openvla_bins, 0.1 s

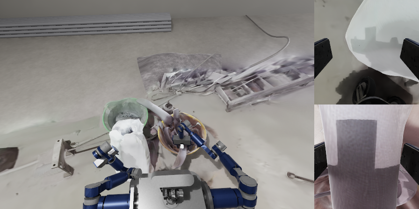R 239 395 1324, 20 68 70, -96 1 26, 86. L -342 410 1100, 2 40 92, 72 -64 27, 86. Camera 1510, -2 -65 -76

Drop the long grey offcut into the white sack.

128 127 128 128 128 128 130 128 128 128 128 128 128 255
